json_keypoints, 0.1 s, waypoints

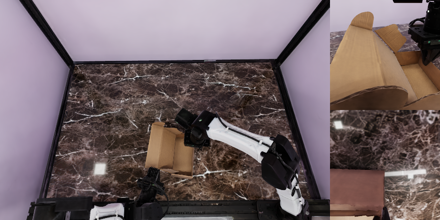R 274 -69 40, -1 0 -100, -14 -99 1, 2. L 165 91 101, 93 -31 -21, -31 -95 1, 3. Camera 40 58 908, 42 0 -91, -1 -100 -1
{"right": {"points": [275.6, -68.7, 160.5, 275.5, -58.3, 40.4, 272.5, -80.0, 40.5]}, "left": {"points": [54.0, 128.1, 125.8, 161.8, 80.1, 101.0, 169.1, 102.0, 100.9]}}

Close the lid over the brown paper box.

{"right": {"points": [275.6, -69.5, 160.5, 275.6, -59.6, 40.5, 272.8, -79.4, 40.5]}, "left": {"points": [53.7, 133.2, 118.9, 161.4, 85.6, 92.9, 168.8, 108.1, 93.3]}}
